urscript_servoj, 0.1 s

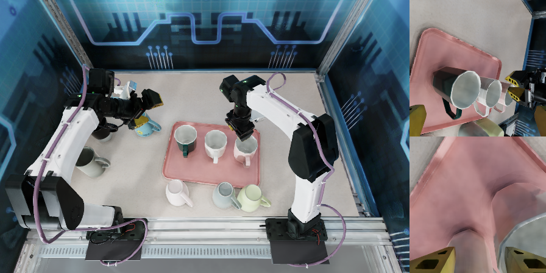R joints 31 112 96 -74 0 88, 322 -115 118, 0 1 -100, -84 -54 -1, 40. L joints -3 81 72 -47 40 -35, 336 178 234, 38 -65 -66, 16 -65 74, 93. Camera -115 0 850, 50 1 -87, 0 -100 -1
servoj([0.5325, 1.9624, 1.6839, -1.2859, 0.0018, 1.5382]) # right
rq_move(145) # right
servoj([-0.0541, 1.4197, 1.2533, -0.8202, 0.6918, -0.6170]) # left
rq_move(0) # left

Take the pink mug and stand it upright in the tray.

servoj([0.5178, 1.9211, 1.8329, -1.4658, 0.0045, 1.5403]) # right
